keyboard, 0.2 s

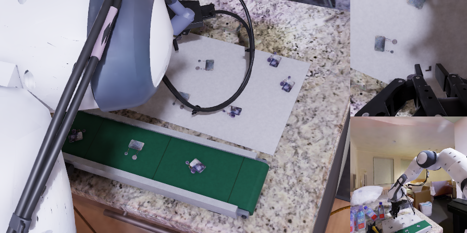R -149 819 670, 0 100 2, -100 0 -9, 26. Camera 863, -14 84 52, 99 16 0

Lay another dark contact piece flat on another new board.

> a2 f4 w2 x1
